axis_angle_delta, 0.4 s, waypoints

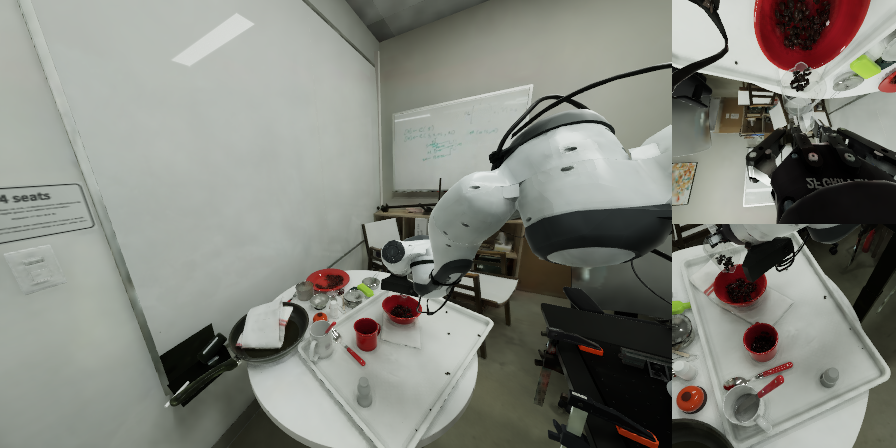R 622 -274 202, 11 -79 -60, 99 11 3, 24. Camera 391 557 658, 55 -79 -26, -83 -55 -7

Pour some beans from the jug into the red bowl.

position: -0.1 0.6 -0.1; rotation: 0.73 -0.05 0.68 1.2; gripper: 0.0
